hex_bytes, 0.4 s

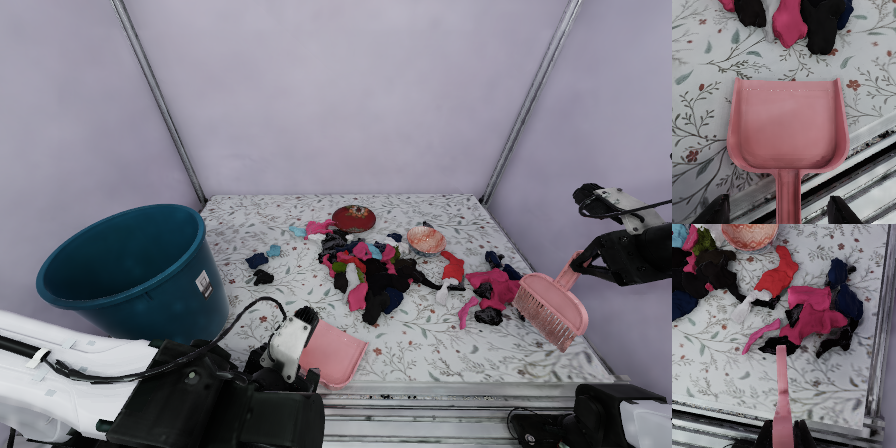R 389 305 257, -10 87 49, 98 0 19, 8. L -66 455 165, 30 75 59, 88 2 -48, 54. Camera 579, -1 64 77, 100 1 0

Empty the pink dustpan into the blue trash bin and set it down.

7FE8018058077FB801FFF8008008008008008006E5
